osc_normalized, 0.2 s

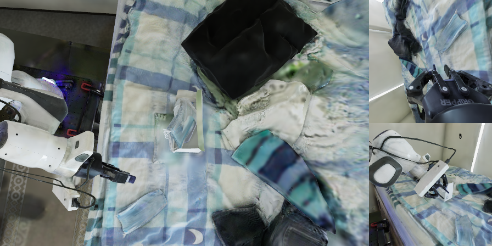R 478 -227 224, 69 -18 -71, -70 11 -71, 32. Camera 632 -142 969, -3 14 -99, 98 19 0

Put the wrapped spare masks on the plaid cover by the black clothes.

[0.046, 0.108, 0.038, -0.076, 0.018, 0.094, 0.27]
